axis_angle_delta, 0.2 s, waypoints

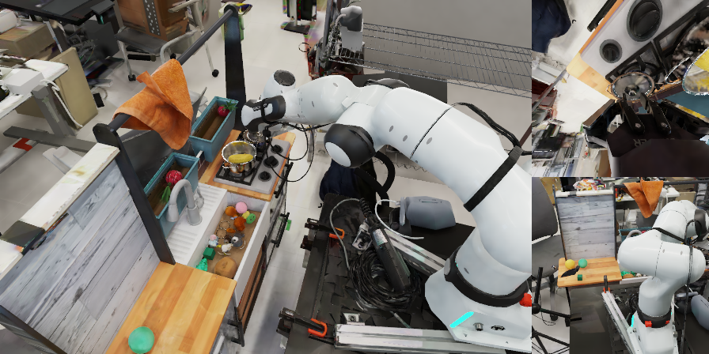R 689 -519 91, 38 -27 -89, 59 81 1, 38. Camera 279 460 926, 25 -65 -72, -93 -36 0

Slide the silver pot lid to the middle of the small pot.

position: -0.1 -0.2 0.2; rotation: -0.94 0.20 -0.27 0.6; gripper: 3.8
